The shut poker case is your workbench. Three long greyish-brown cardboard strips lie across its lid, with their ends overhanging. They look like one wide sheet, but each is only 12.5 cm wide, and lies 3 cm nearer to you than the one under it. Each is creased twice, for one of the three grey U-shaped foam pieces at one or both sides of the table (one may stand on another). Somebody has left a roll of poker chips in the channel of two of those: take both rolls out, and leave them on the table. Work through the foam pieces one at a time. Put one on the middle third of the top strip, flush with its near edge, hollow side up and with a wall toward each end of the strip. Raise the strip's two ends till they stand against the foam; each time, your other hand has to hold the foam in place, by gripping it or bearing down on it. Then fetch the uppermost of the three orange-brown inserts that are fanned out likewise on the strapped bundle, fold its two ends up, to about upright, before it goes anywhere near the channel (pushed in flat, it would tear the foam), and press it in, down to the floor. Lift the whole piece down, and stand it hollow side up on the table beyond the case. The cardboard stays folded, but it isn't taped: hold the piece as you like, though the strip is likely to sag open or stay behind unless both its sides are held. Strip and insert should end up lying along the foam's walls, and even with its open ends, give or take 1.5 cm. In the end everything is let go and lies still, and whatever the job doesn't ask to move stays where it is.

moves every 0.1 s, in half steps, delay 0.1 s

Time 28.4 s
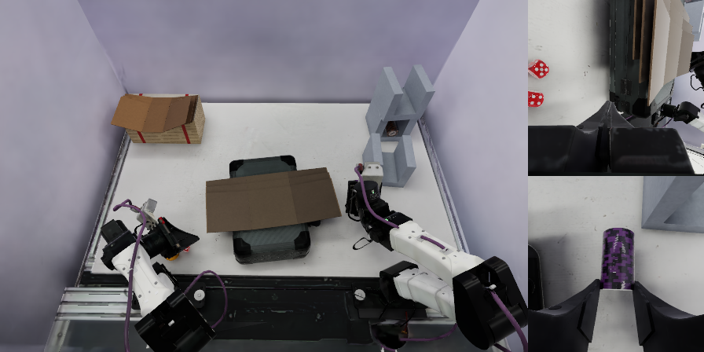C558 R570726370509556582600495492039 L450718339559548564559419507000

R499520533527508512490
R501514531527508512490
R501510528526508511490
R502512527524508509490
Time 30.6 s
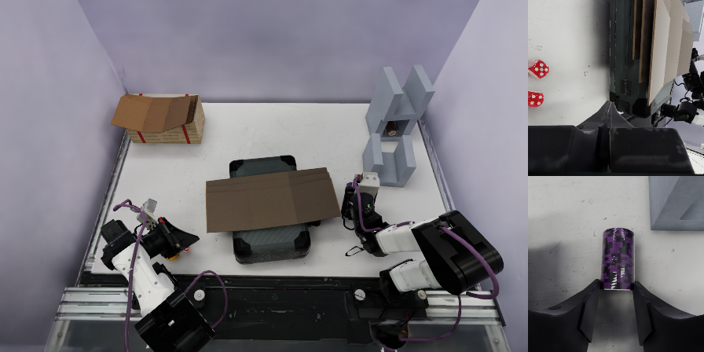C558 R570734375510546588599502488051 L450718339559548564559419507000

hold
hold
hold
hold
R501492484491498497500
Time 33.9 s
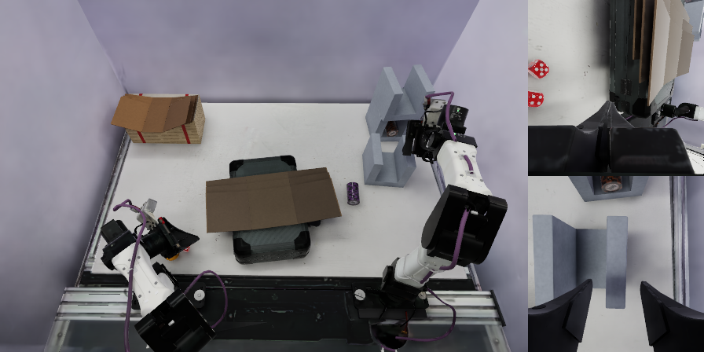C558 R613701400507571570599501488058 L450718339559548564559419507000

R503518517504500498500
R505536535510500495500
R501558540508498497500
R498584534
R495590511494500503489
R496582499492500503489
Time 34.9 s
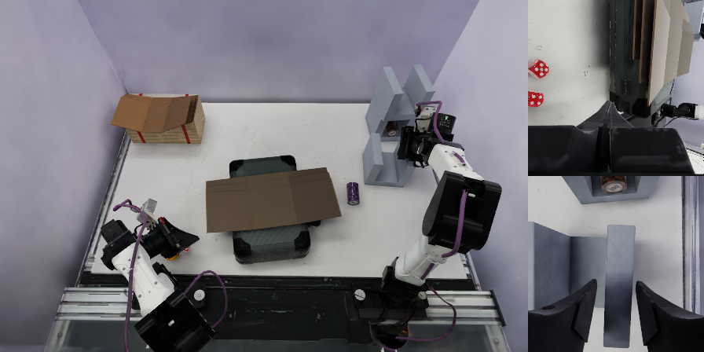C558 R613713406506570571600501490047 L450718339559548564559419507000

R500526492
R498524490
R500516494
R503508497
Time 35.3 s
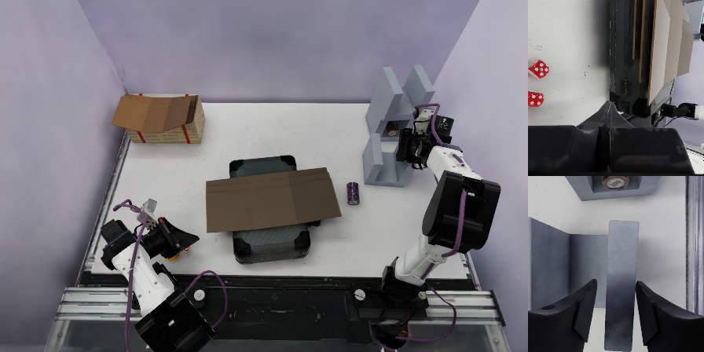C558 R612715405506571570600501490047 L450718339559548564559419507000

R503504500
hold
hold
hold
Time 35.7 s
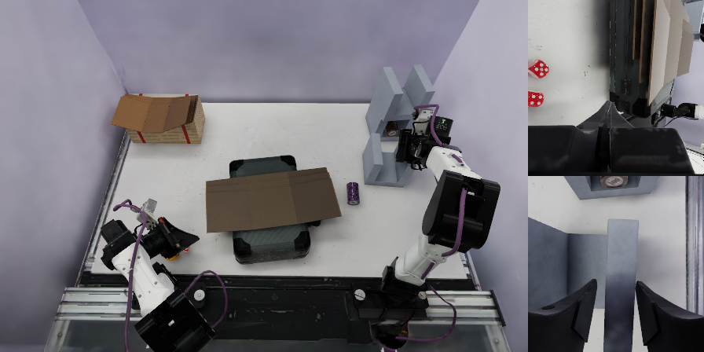C558 R612716405507571570599500490047 L450718339559548564559419507000

R500500497500500503469
R500500497500500503469
R499500499500500503478
R499500499499500501491
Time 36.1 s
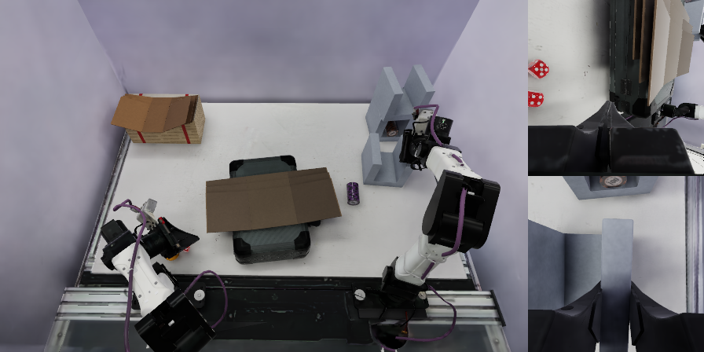C558 R613716405507571570599501489026 L450718339559548564559419507000

R500500497499500501491
R500500497499500501492
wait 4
R493478487494498503490
R484456479487498505490
R478424474487498505490
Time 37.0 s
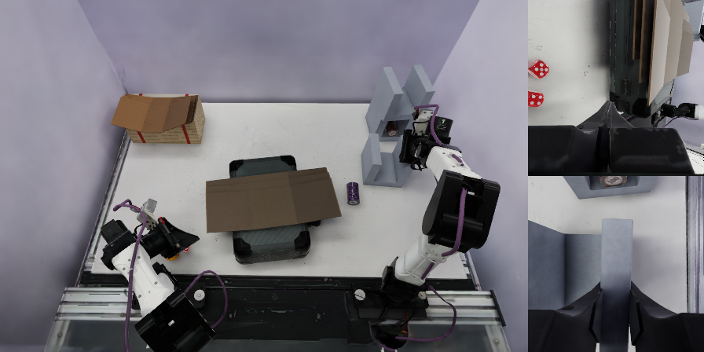C558 R612715404507572569599501489025 L450718339559548564559419507000

R475398474490500505490
R464366474
R455342474501500499490
R440334471506500497490
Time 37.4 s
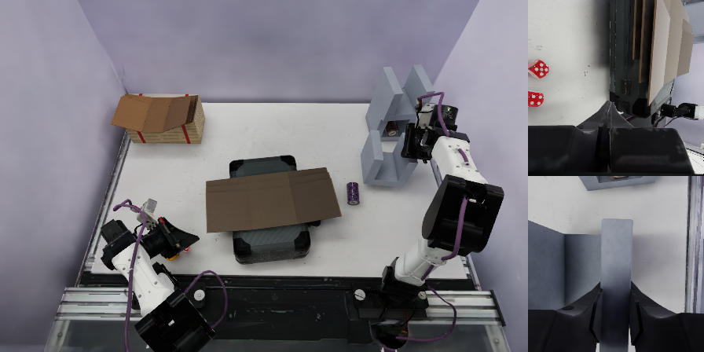C558 R608702401504576564599504489025 L450718339559548564559419507000

R430338467507500496490
R410376453508502494490
R395408445508504494490
R379446433507504496490
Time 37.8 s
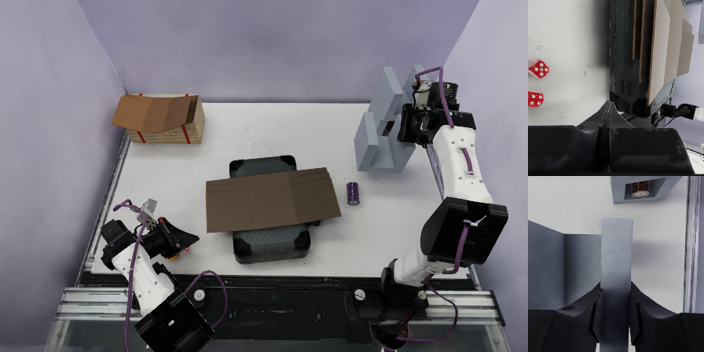C558 R595682398503573568600503493025 L450718339559548564559419507000

R374468427507506496490
R372490423504506496490
R373498421501508496490
R376496427504508496490
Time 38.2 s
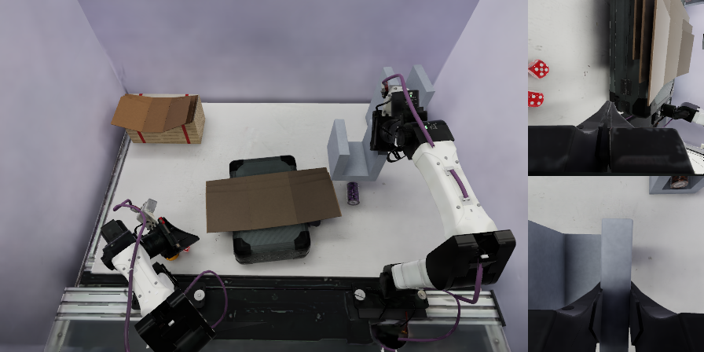C558 R570680386499573569600502499025 L450718339559548564559419507000

R379494430506510497490
R379492430507510496490
R379492433508510497490
R375490437510508498490
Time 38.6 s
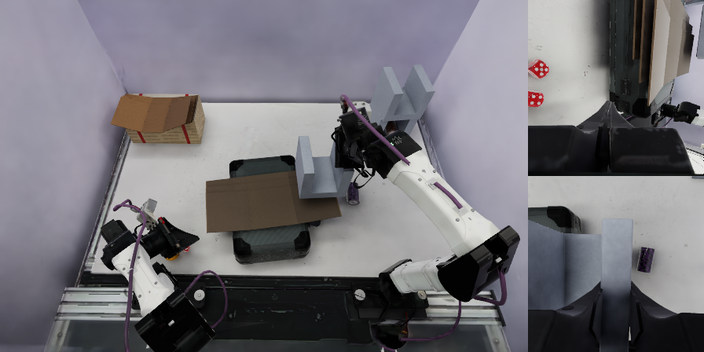C558 R546681373495573568600502506025 L450718339559548564559419507000

R370484446511506500490
R377484458513504501490
R389486466514504505490
R420504477513504501490
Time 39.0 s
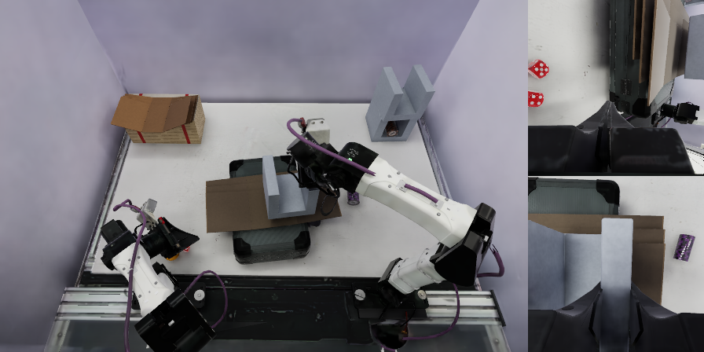C558 R523683363490574567599501513025 L450718339559548564559419507000

R443518482510502498490
R469506495510504498490
R486494506513504501490
R498484514513506501490
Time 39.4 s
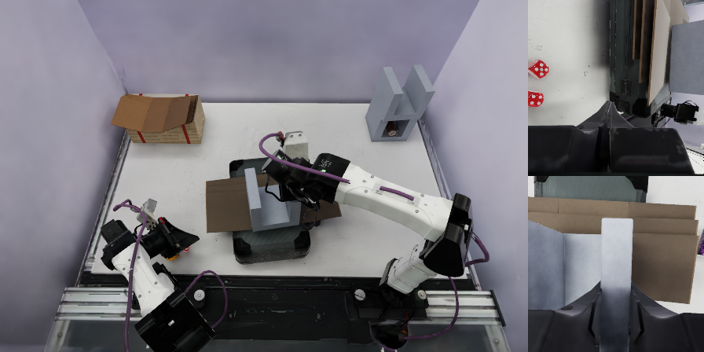C558 R516687359490575566599500514026 L450718339559548564559419507000

R500482514513506501490
R502484513513506501490
R502484513511504500490
R502486510511504500490
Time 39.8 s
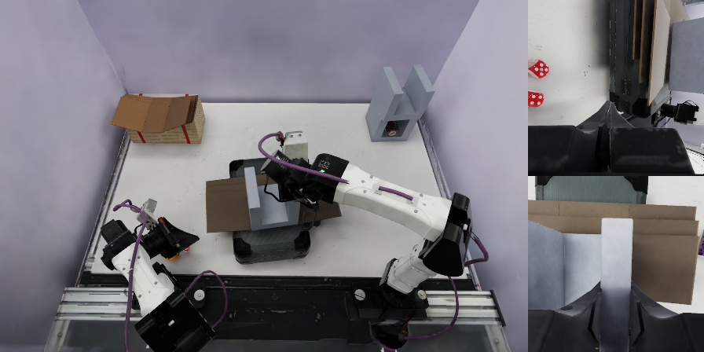C558 R516687360491573568599500513026 L450718339559548564559419507000

R500488506508502500490
R500490503
R500494503
R501496501
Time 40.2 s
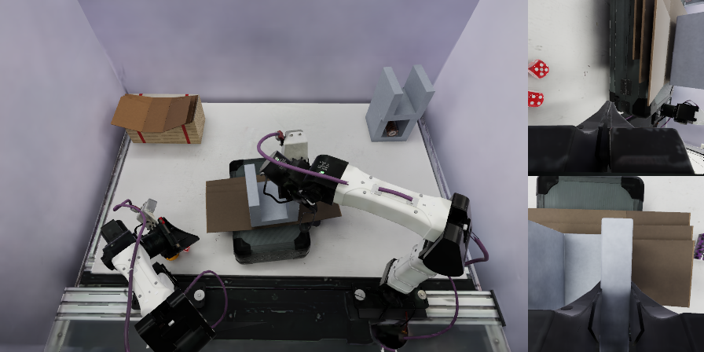C558 R516686361492571570599499512026 L450718339559548564559419507000

hold
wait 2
R503504494 L506500511500494503500
R505510491500502503490 L512502525499488504500
R504514490 L529502528499486504500
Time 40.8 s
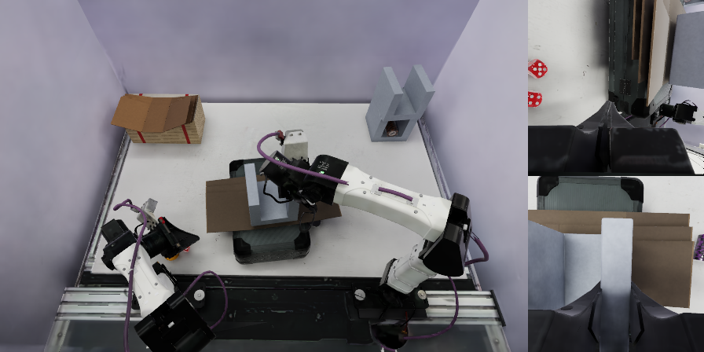C558 R516686361492570571599500511026 L452718339560548563559419506000

R504520490 L536500532496480499500
R504520493 L540498522491486492500
R506524494499500499490 L540500513490492490500
R506518494 L517500517493488493500
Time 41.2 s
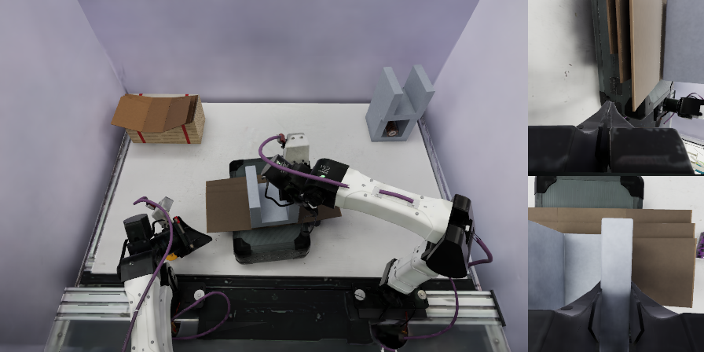C558 R516688360492571570599500511026 L462718337565548559559419501000

R503510497 L499500521497484497500
R503506497 L487500526501482501500
R503506497 L485500524503486503500
R503508497 L488500522504488504500
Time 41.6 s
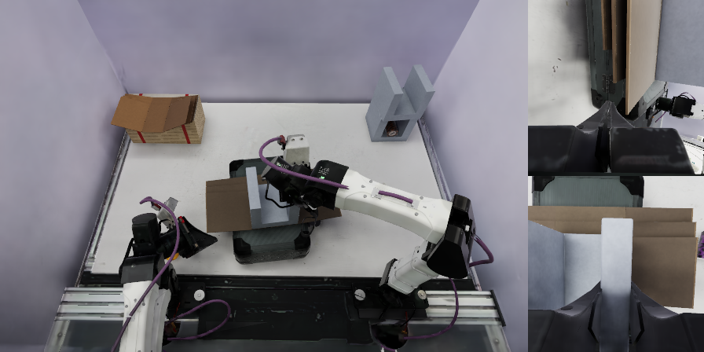C558 R516689360492570571599500511026 L464718337564549559557418506000

R504508496 L489500520507490504500
R504506496 L489500517506492503500
R504506496 L495500511506496503500
R503506497 L496498507
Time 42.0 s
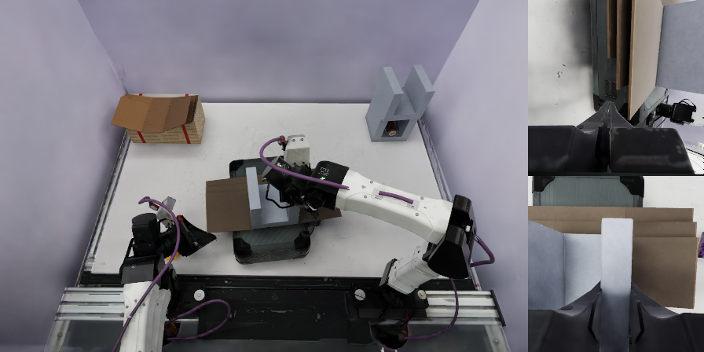C558 R516689360492570571599501511026 L462718340561548563558419506000

R503504497
R503504497
R503504497
R503504497
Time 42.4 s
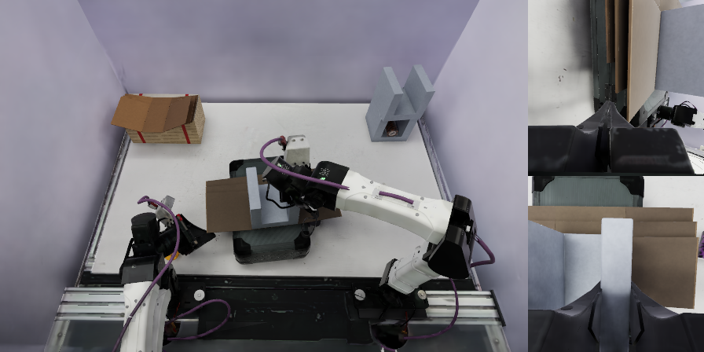C558 R516689360492570571599501511026 L462718340561548564558419506000

R503504497
R503504497
R503504497
R501502499
R501502499
R501502499
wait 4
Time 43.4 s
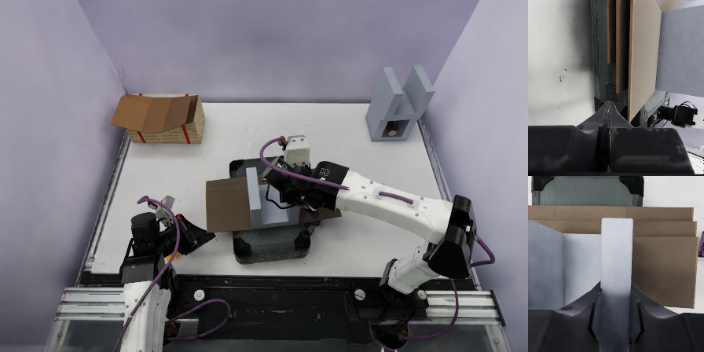C558 R517689360492570571599501511026 L462718340560548564558419506000

L500490494497500500500
L500478492494500500500
L498458496496498499500
L499432504499494499500
L502404521506490500500
L506390531506486500500
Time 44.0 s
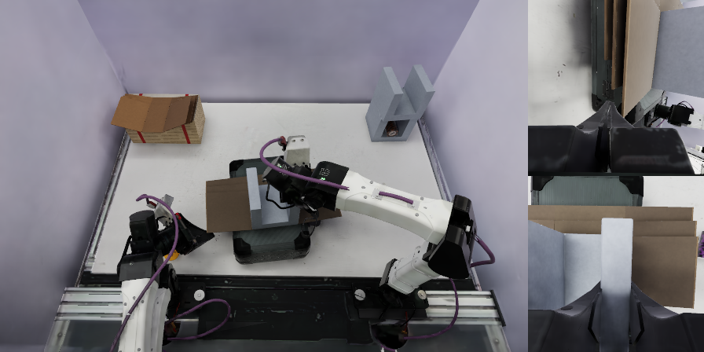C558 R517689360492570571599500511026 L461713340560550563558419509000

L524380545507484498500
L537372560510482495500
L556376575513482495500
L565378586515480493500
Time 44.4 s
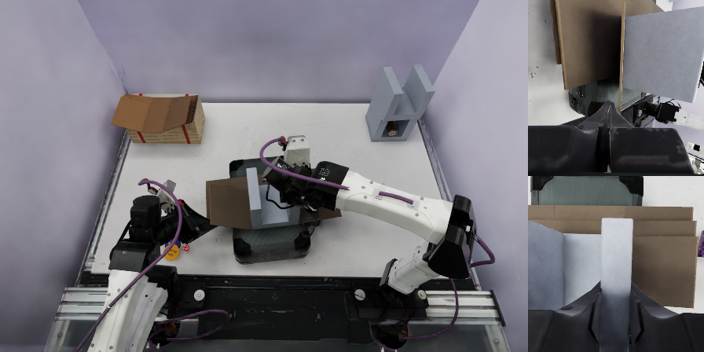C558 R517689360492570571599500511026 L469699343561551560559420508000

L572394587515480493500
L574406581517482491500
L568424565514486491500
L562436548513492493500
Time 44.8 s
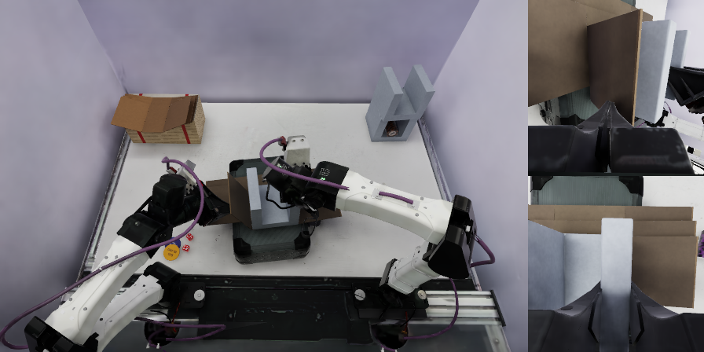C558 R517689360492570571599500511026 L481693351561554558561421509000

L541442536514492491500
L522444526515490490500
L491428527515484514500
L468412528512480539500
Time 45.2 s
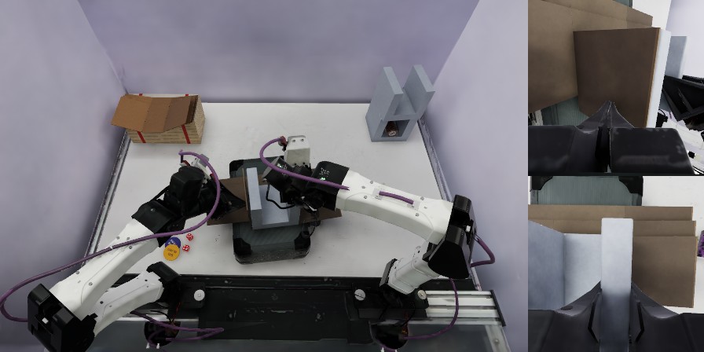C558 R517689359492571570599500511026 L485693353559557557563423510000

L487392534515480539500
L505398535516484532500
L528446526510488521500
L542470523509490508500
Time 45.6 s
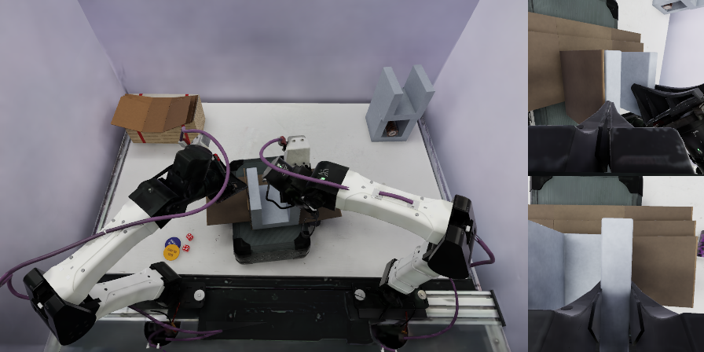C558 R517689359492571570599500511026 L488679358549561562574433509000

L532486516510492501500
L517492514511492494500
L507494515512490490500
L503508511510490493500
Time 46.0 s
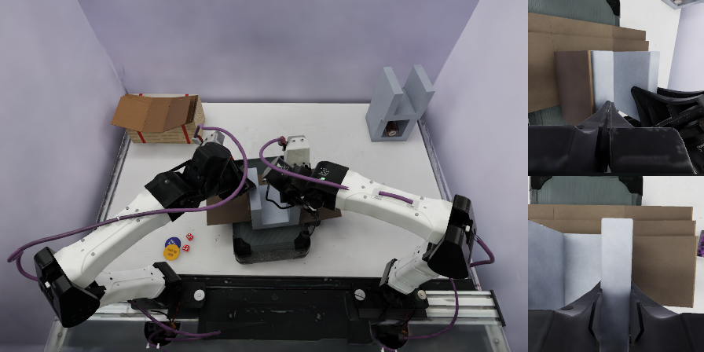C558 R517689359493571570599500511026 L493681359548562562576435507000

L497518503507492496500
L493532499503492500500
L493530499501492501500
L494530500499492504500
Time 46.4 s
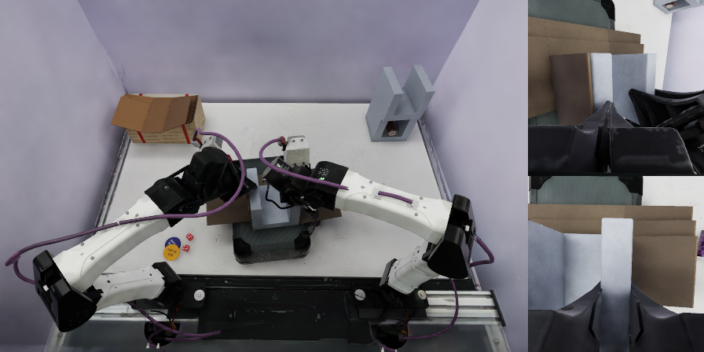C558 R517690359493571570599500511026 L493682359550557565572431505000

L494528500496492507500
L493526499496492507500
L493526499497492509500
L493524499497492509500
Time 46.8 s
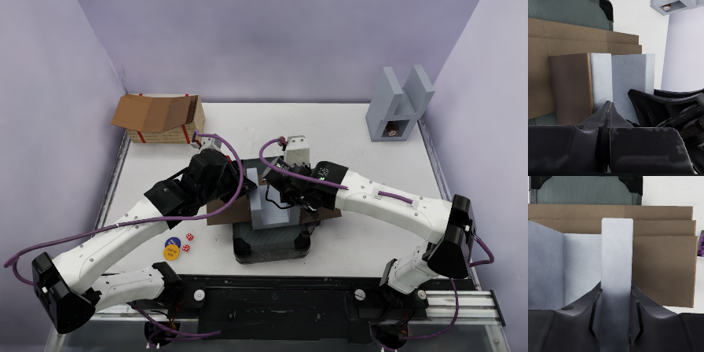C558 R517690359493571570599500511025 L493682359550557565572431505000

L493524499496494507500
L491522497496494507500
L491522497494496506500
L491520497496496507500
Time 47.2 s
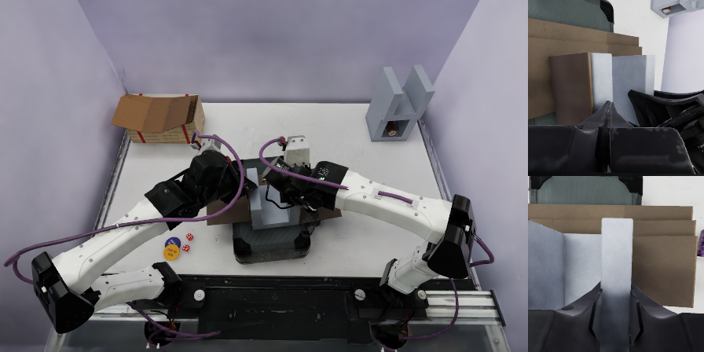C558 R517690359493571570599500511025 L493682359549557566572431506000

L491522497496496507500
L491520497496498507500
L491520497496498507500
L491520497496498507500
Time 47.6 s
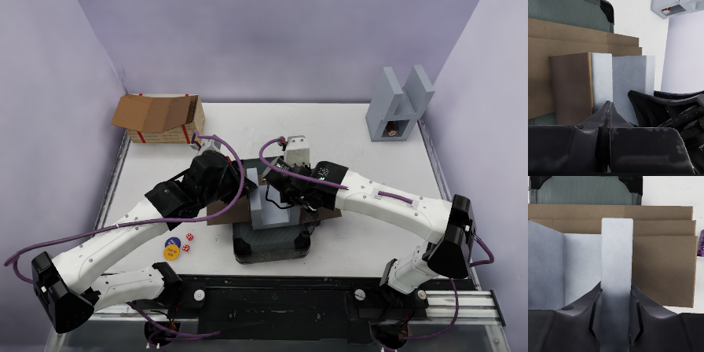C558 R517690359493571570599500511025 L493682359549556567572431506000

L491520497496498507500
L491520497496498507500
L491520497496498507500
R499500499501500501524 L491520497496498507500
R499500499501500501524 L491520497496498507500
R500500500501500501520 L491520497496498507500
L491520497496498507500
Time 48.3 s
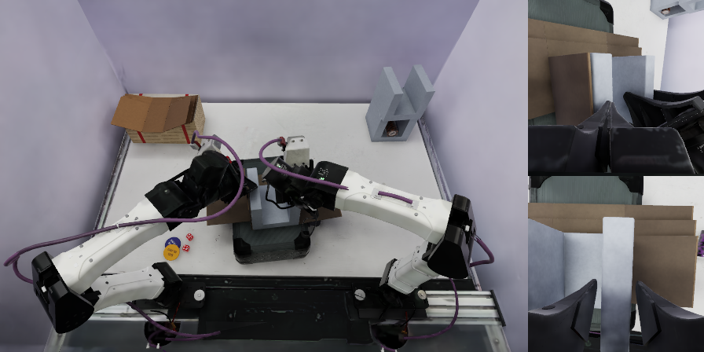C558 R517690359492571570599499511048 L493682359549556567572431506000

L491520497496498507500
L491520497496498507500
L491520497496498507500
R508476497499502499500 L491520497496498507500
R514454494497502494500 L490520496496498507500
